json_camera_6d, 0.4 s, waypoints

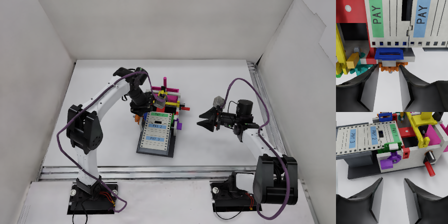R 145 33 903, -94 -16 31, 30 -81 51, 32. L -121 -3 958, 34 53 78, -14 84 -52, 34. Camera 946, 0 -53 -85
{"right": {"position": [0.145, 0.033, 0.903], "rotation": [-0.165, -0.570, -0.805, 0.304, -0.805, 0.508], "gripper": 0.032}, "left": {"position": [-0.121, -0.003, 0.958], "rotation": [0.930, -0.070, -0.360, -0.136, 0.845, -0.518], "gripper": 0.034}}

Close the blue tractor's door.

{"right": {"position": [0.145, 0.033, 0.903], "rotation": [-0.166, -0.572, -0.803, 0.303, -0.805, 0.510], "gripper": 0.033}, "left": {"position": [-0.118, 0.002, 0.963], "rotation": [0.932, -0.064, -0.358, -0.141, 0.843, -0.519], "gripper": 0.033}}
